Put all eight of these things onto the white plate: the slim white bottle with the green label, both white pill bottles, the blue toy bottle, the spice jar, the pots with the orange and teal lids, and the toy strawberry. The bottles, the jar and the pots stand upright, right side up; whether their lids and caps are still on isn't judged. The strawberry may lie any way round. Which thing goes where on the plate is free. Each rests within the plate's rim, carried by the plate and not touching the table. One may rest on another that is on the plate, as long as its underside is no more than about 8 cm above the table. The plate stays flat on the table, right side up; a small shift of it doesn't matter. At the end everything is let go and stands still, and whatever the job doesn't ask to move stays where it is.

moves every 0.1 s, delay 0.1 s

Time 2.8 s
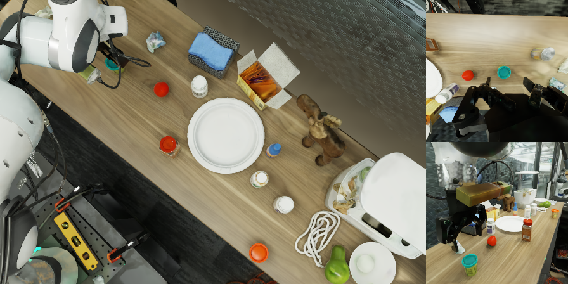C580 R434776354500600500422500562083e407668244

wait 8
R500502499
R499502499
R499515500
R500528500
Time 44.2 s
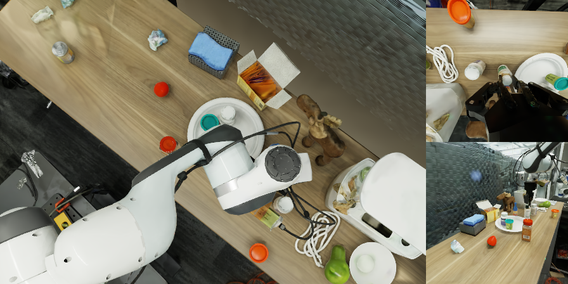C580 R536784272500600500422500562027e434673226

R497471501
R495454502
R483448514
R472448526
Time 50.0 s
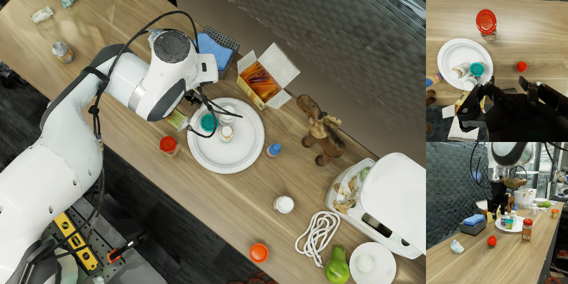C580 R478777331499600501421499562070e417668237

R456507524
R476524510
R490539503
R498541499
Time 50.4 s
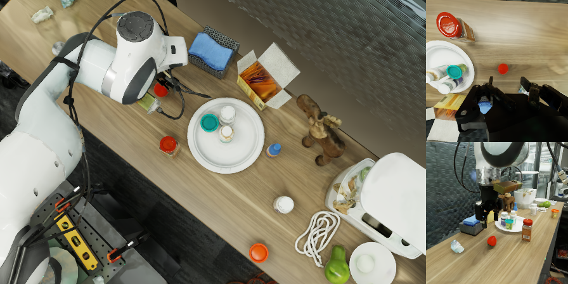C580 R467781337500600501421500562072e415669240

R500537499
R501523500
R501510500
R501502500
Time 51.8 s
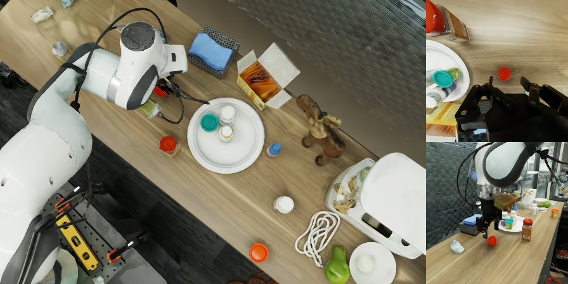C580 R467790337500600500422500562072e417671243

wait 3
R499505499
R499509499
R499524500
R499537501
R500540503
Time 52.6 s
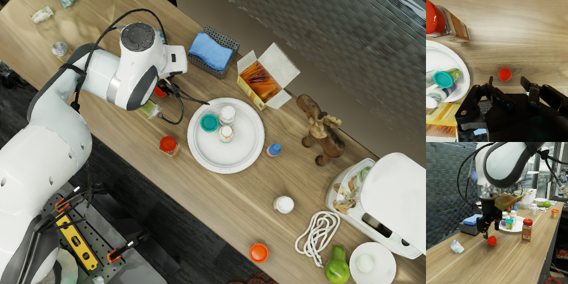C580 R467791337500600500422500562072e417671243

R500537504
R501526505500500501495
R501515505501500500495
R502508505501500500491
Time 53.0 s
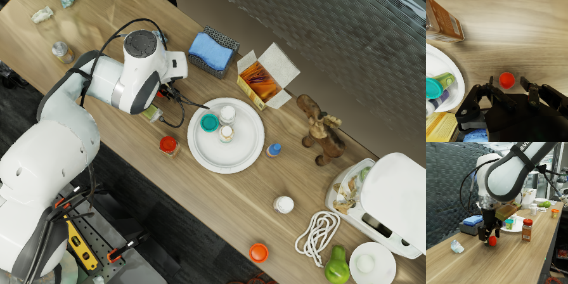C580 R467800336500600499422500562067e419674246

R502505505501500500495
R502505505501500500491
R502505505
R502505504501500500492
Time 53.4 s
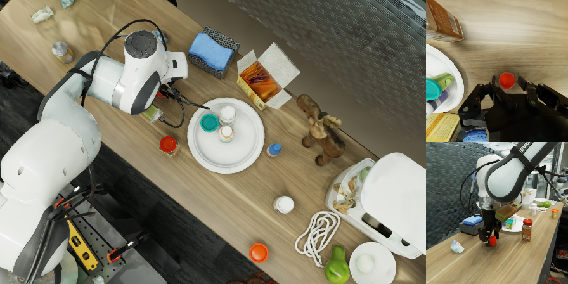C580 R467800337500600499422500562056e419674246

R501505504
R501504503500500500460
R501503502500500500460
R501501502500500500460
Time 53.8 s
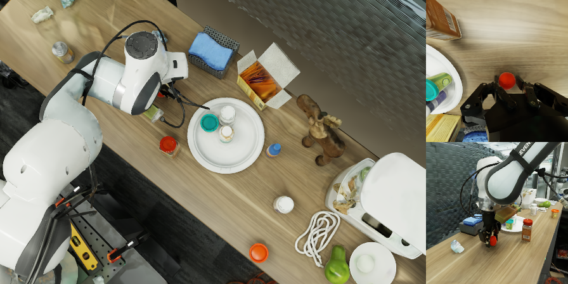C580 R467802337500600500422500562041e420675247

R500500501500500500460
R500500500500500500461
R500500500500500500461
R500496499500500500461
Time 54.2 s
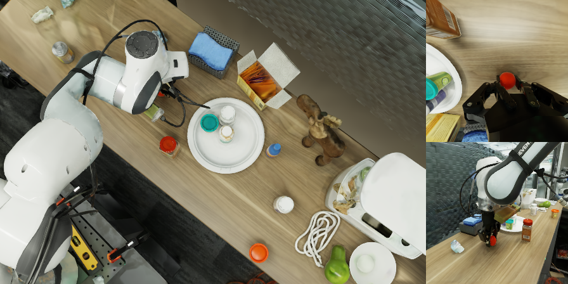C580 R467802338500600500422500562039e420675247

R500492499
R501471498500502500490
R502451497
R513428484499514501490
R522412471499525501490
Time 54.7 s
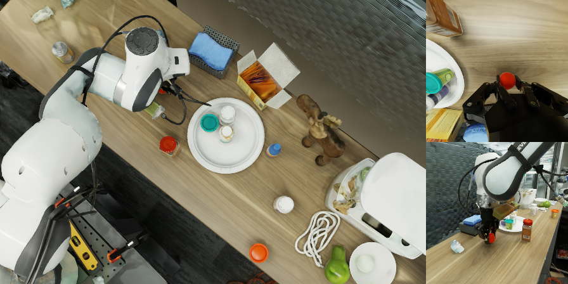C580 R470795339501600500424501565039e419673245

R540418453499542502490
R553432439500554502490
R559458432500561503490
R560480432501564504490
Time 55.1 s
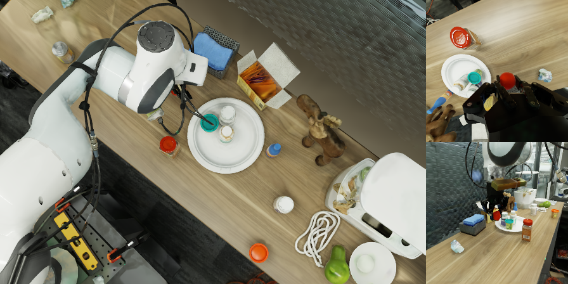C580 R484775328503600500455502589039e415668238

R546502446501553504490
R532516460501542504490
R515528480501526504490
R505538495501515504490
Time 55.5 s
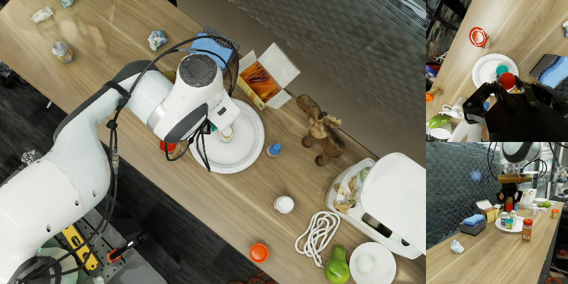C580 R501774311503600498506501600039e418667234

R499534502502507503490
R496527503502504503490
R495514502502502502490
R495504501503501502490
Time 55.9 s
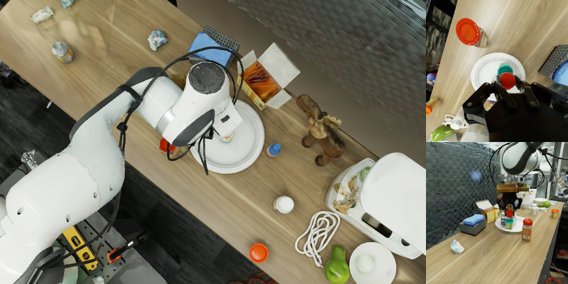C580 R503785311501600497514502599039e422670237

R495498500503501502490
R494497500503501502490
R494497499502501502490
R494497499502501502490
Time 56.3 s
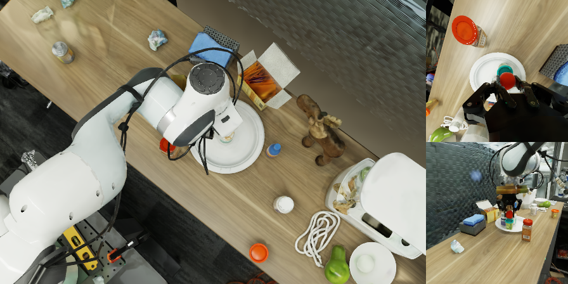C580 R503785311501600498514502599039e422670237

R494497498
R495497498
R495497497
R496497497
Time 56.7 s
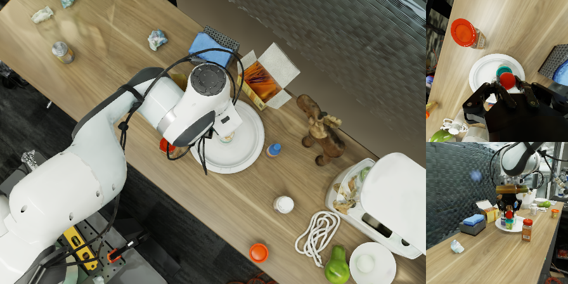C580 R502785312500600499516501599039e422670237

R497498497
R498499498
hold
hold
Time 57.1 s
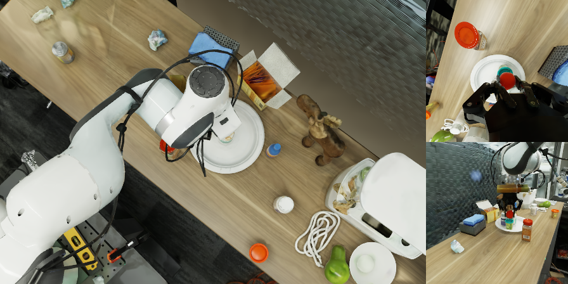C580 R501784311500600500515500599039e421670236

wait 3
R502504501
R502506502
R503510502
R504514503
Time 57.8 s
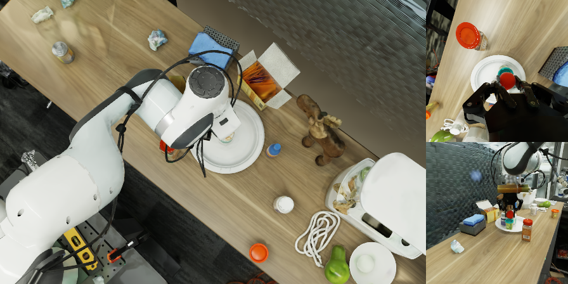C580 R501784310500600499515501599039e421670236

R504515503
R504515504
R504512504
R505509504
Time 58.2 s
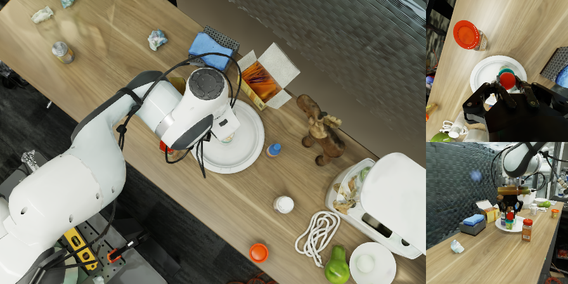C580 R501787310500600499515501599039e422670237

R504507504501500500523
R504505504501500500523
R504505504500500500523
R504505503500500500516
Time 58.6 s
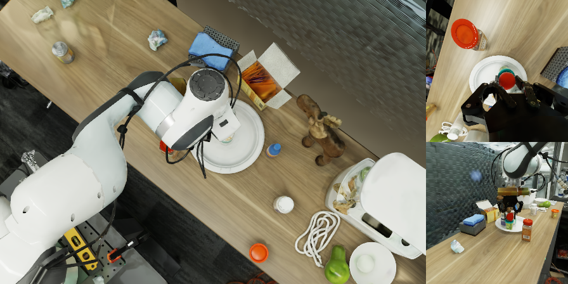C580 R501787310499600500515500599054e422670237

R504500503500500500508
R504494503
R504475501500498500500
R505458499500496500500
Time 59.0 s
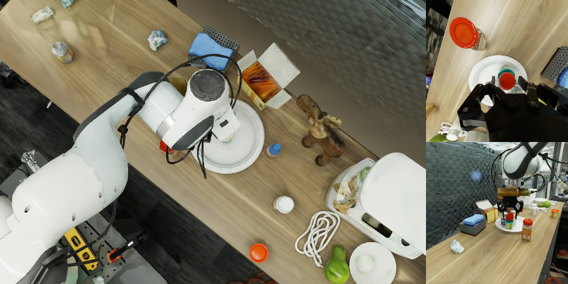C580 R502787311500600500515500599062e422670236

R506453486500486502500
R507453473499477504500
R510466458498466505500
R512479448498458506500
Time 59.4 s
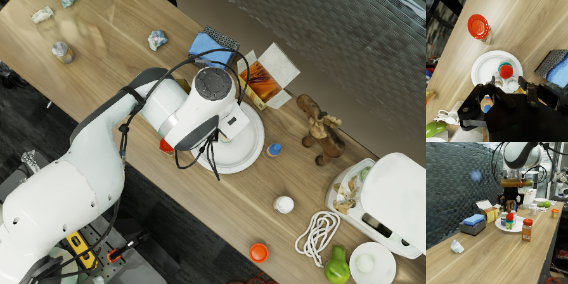C580 R505776307499600501495499600062e421668233

R513489444497452507500
R513495442496449508500
R512496443496448507500
R512494443495448506500
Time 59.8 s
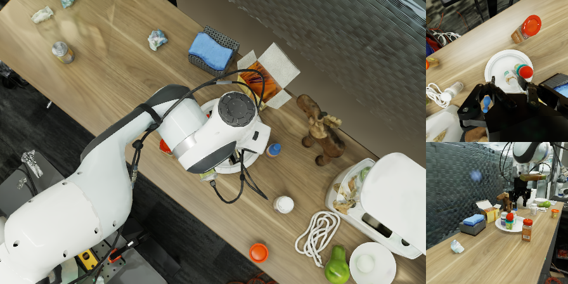C580 R511775290493600497448499585062e423667228

R514493443494447505500
R514492441492447504500
R515491441492447503500
R515491441491447502500
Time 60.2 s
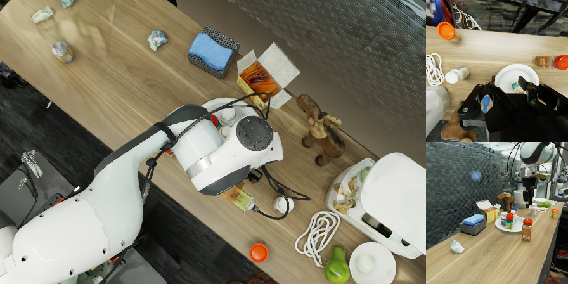C580 R517776274493599489411499547062e424667225

R514491440491447501500
R513491439491447500500
R514491440492446499500
R514492440492446498500
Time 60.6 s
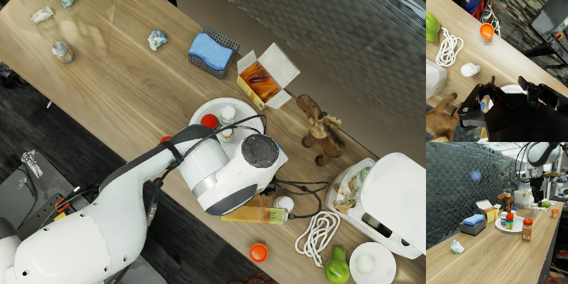C580 R524775257500598480400499494062e423666221

R514492440493446496506
R514492440493447495506
R513492440494447494508
R513492440494447494500
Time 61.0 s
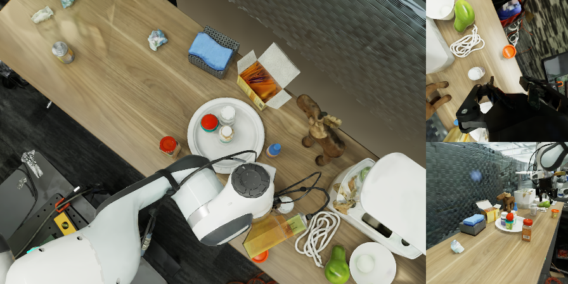C580 R530775241515597479418500443068e420663216

R510493445494452494509
R508494451495456494505
R503503466496468495508
R500513478497478496500
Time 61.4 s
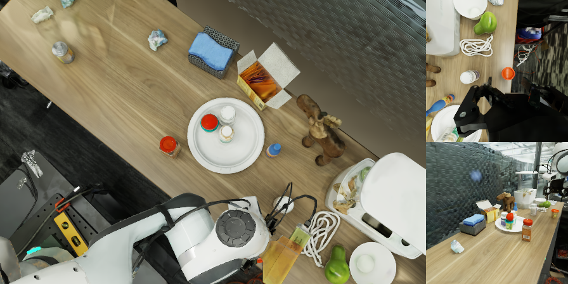C580 R535776226528595485451500413077e416662211

R497523490498488498505
R497530496499493498500
R499527499499496499500
R501521498
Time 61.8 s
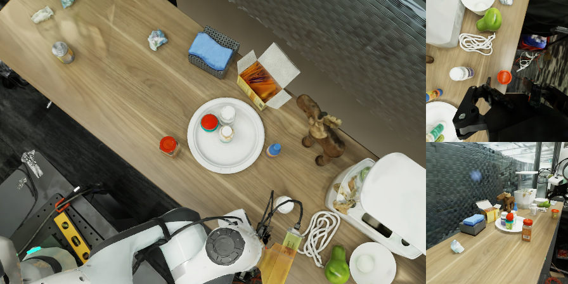C580 R534783224530595487460501409082e417662210

R503511497
R504503497
R504499496
R503497496
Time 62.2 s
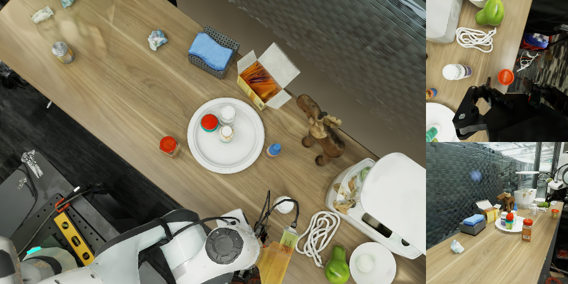C580 R534787224530595488460500408082e420663211

R503497496
R503498497
R501498499
hold
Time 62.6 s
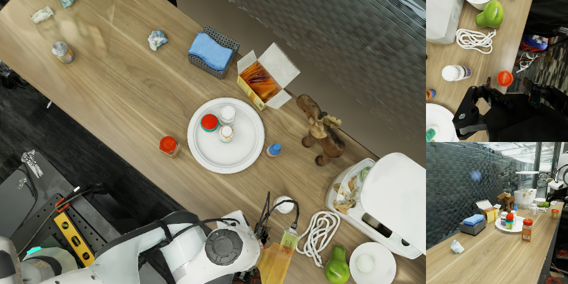C580 R535786223531594487461500408082e420663210

hold
hold
hold
hold
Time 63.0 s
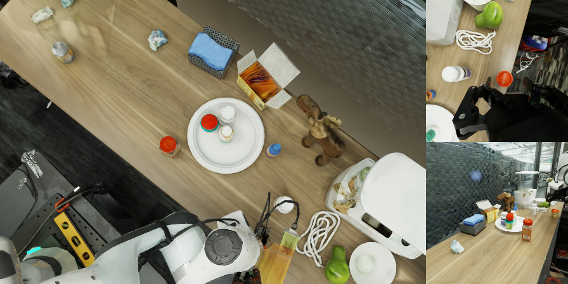C580 R535786223531594487461500408082e420663210

hold
hold
hold
hold
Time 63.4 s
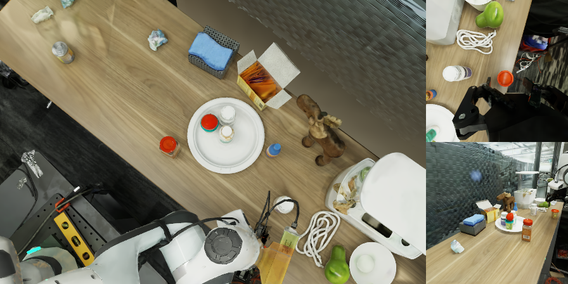C580 R535786223531594486460500408082e420663211

R500501499
R500502499
R500510500
R500517500
R500524501
R500529501
R501526501
R502521501
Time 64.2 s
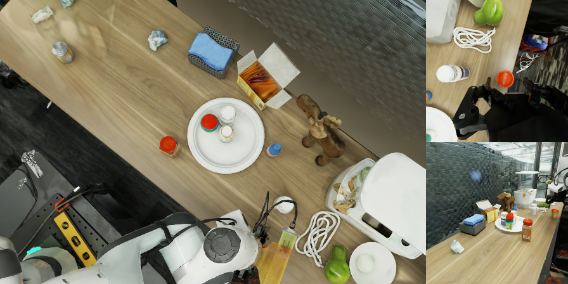C580 R534791223531594486460500408082e422664211

R502514501500500500494
R502508501500500500494
R502506501500500500491
R502505501500500500495
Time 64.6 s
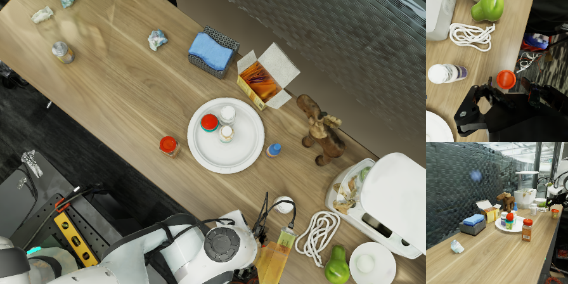C580 R534794223531594486460499408075e424665212

R502505501500500500491
R503505501500500500495
R502505501500500500491
R503503500500500500495
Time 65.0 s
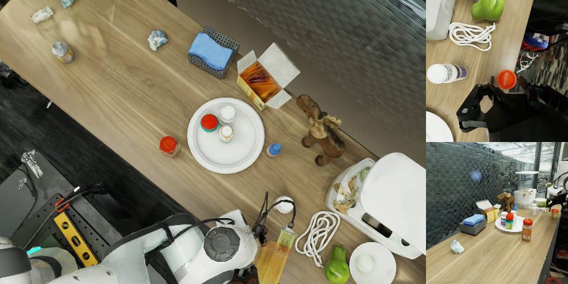C580 R534795223531594486460500408065e424665212

R503501500500500500460
R503500500500500500460
R502499500500500500460
R500500500500500500460
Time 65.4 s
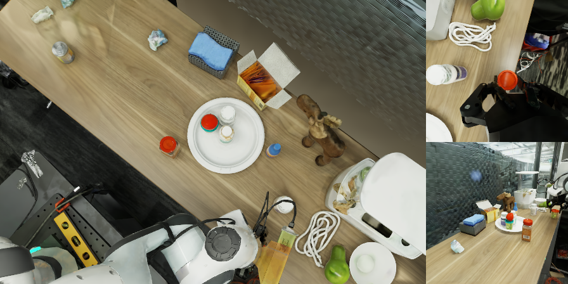C580 R535795223531594486460500408051e425665212

R500499500500500500460
R499499500500500500460
R499497500
R499495500
R499489501
R499484501500502500490
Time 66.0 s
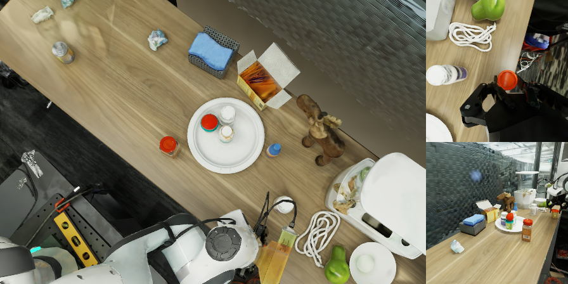C580 R535795223531594486460500408051e425666212

R497485508500510500490
R493487514500517501490
R490489526500531501490
R488490533499541501490
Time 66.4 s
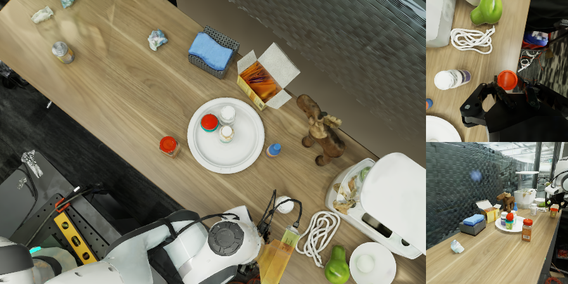C580 R535793227529594483448501415051e425666214

R489485539499549501490
R492482541498553501490
R494476542499555501490
R495472544499557501490
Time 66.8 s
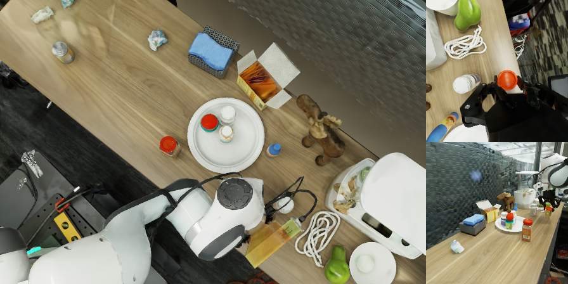C580 R532788239518594470413501451051e425667220

R495473545500557501490
R495475547500557502490
R494484548500557502490
R494492548500557503490
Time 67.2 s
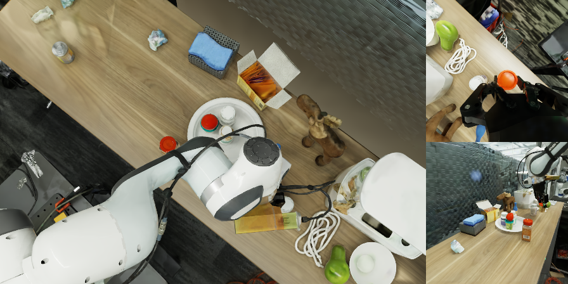C580 R529779252500594466400502507051e430671227

R494498549500557503490
R495501549500557503490
R495502550500557503490
R495500550500557503490
